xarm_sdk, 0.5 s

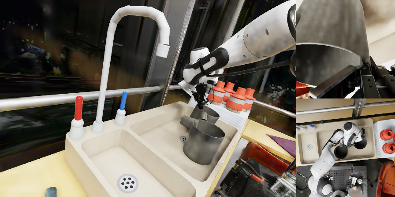R 640 -248 159, -16 -43 -89, 89 -45 6, 6. Camera 313 576 428, 64 -69 -34, -66 -72 23
arm.set_servo_cartesian([640.2, -247.8, 159.4, 176.2, 26.9, 61.4])
arm.set_gripper_position(61)

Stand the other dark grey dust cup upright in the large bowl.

arm.set_servo_cartesian([661.8, -255.5, 155.3, 180.3, 34.9, 62.0])
arm.set_gripper_position(0)
